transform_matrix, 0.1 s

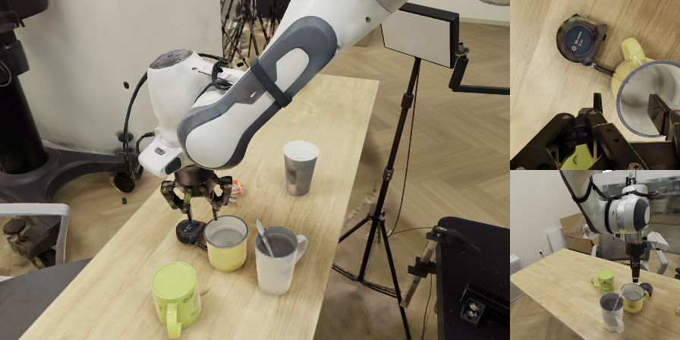R 643 -130 124, -3 -7 -100, -92 -39 6, 45. Camera 346 368 663, 27 -76 -59, -94 -34 0
matrix: 0.391 -0.920 -0.033 0.643 -0.919 -0.388 -0.072 -0.130 0.053 0.058 -0.997 0.124; gripper: 0.045

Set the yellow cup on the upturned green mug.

matrix: 0.400 -0.914 -0.067 0.639 -0.916 -0.399 -0.032 -0.120 0.003 0.074 -0.997 0.126
